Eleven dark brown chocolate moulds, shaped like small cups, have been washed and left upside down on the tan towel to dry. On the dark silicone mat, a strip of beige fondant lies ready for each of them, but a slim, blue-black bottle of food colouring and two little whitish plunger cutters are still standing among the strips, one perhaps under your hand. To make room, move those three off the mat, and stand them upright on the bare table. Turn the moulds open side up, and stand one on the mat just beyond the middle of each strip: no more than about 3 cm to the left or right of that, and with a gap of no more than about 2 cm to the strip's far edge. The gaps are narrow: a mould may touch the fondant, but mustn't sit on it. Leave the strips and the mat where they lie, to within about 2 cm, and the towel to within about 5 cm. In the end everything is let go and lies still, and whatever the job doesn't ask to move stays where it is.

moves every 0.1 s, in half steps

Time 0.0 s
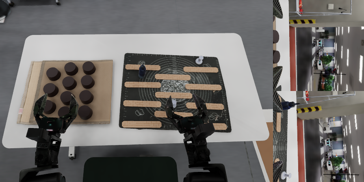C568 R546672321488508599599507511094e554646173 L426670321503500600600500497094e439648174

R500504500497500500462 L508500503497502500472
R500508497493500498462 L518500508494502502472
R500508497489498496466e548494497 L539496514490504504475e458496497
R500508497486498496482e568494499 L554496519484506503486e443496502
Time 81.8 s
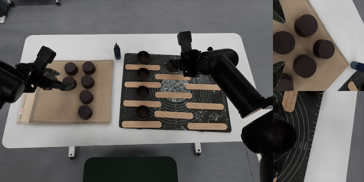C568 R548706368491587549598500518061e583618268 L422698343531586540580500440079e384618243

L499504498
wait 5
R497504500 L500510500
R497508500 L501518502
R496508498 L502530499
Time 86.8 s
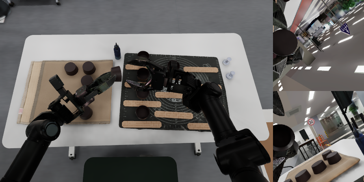C568 R486665337403510523497587451084e572638254 L481663334580481556526427437058e407648219

hold
hold
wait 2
R493500498 L507502502
R486502496 L513502502
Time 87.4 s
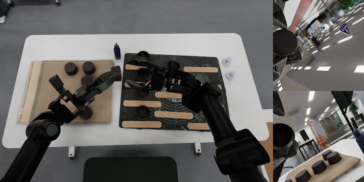C568 R485665337403509523496587451084e571639254 L482662334580480556526427437058e407648219

R478500496 L522504504
R476500494 L527506506
R482500495502500499468 L520506504
R492502497500500497468 L510504502
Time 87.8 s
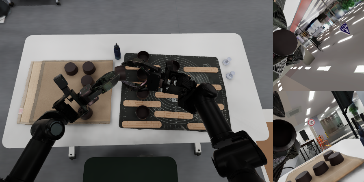C568 R481665336403509524496587451072e570640253 L485663335580480556526427437058e409649220

R497500500502500499473e510496502 L504502502
R499500498500498500488e510494505 L504500499
R499502496500498497491 L504502499500502500523
R499502496500498497491 L503500497500502500523
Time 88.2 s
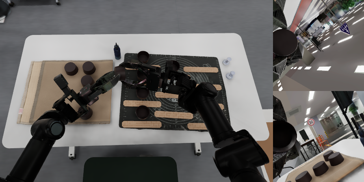C568 R481665336403509523497587451062e571639253 L485663335580480556526427437066e409649220

R504502499500500500491 L497500497500500500519
R511502504 L490500498500500500509
R531508508500500497490 L468500496
R549510513502500496490 L446496496500500503500
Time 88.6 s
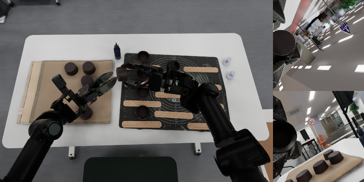C568 R484666336403509523497587451062e572638254 L482663334581481556526427437079e407648220

R560518517508498485490 L436508506496500514500
R560524511512494474490 L438514514497502524500
R560522511515494468490 L442516525497502530500
R559526510517494464490 L443520529496502535500
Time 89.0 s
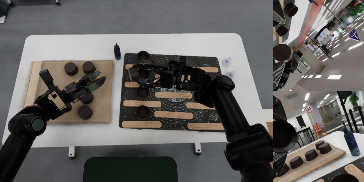C568 R497671338406525521515590459062e579633257 L471667337583497555538430439079e399642222

R555526508518492463490 L444522530496502535500
R556524509519492464490 L446520529496502535500
R558522508519492464490 L447526528496502535500
R558522508518492463490 L446526529496504535500
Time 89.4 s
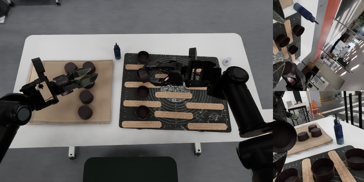C568 R508677339414547520540587472062e586629257 L460673343582520553553440440080e392635228

R558524508518492463490 L444526530493504535500
R555524508519492464490 L443524532496502535500
R558526508519492464490 L444522530496502535500
R556524507518492466490 L446526529493502535500
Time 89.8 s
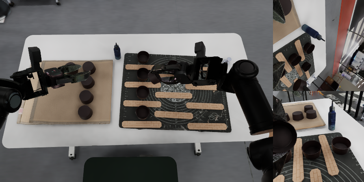C568 R520683341427564523563576486062e591626256 L449679348576543550566453441080e388629235

R556522507517494464490 L445522532496502535500
R556524507518492463490 L444522530496502535500
R555524505518492463490 L446526529495502534500
R556524507518492466490 L444524530495502534500
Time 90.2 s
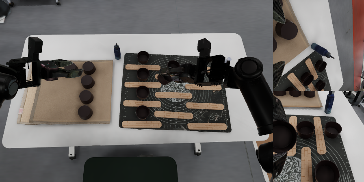C568 R532689342445578529581558498062e596624254 L438685354563562547575469441080e388623244

R555526505518492466490 L447524528495502534500
R555528505517492464490 L448522529495504534500
R548530503518492463490 L451524527493504535500
R541530504518492466490 L457520524494502532500
